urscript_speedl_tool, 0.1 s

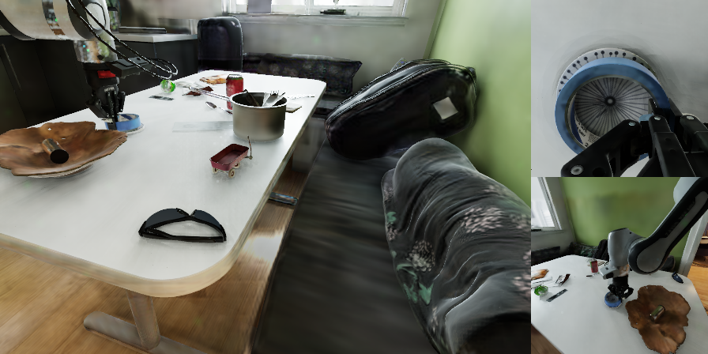R -417 283 741, -1 100 -2, -17 -2 -99, 9. Camera 309, 2 50 86, 100 -4 0

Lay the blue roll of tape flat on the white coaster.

speedl(in_tool([0.000, 0.000, 0.000, 0.00, 0.00, 0.00]), a=5)
rq_move(254)
